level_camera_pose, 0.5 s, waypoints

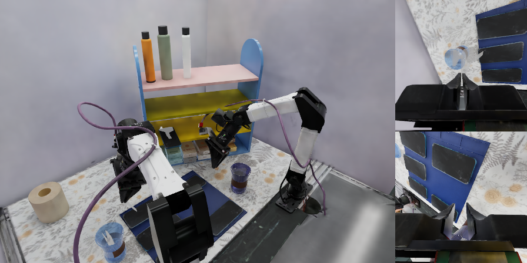R 69 648 757, -58 79 -22, 42 51 75, 24. L -216 531 473, -44 88 16, 82 32 48, 2. Camera 750, 0 54 84, 100 0 0
R517662439442579478542551575024 L446633368456588516582532548002

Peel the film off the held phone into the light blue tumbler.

R523661442447584484563551559024 L442625358438579505574555539000
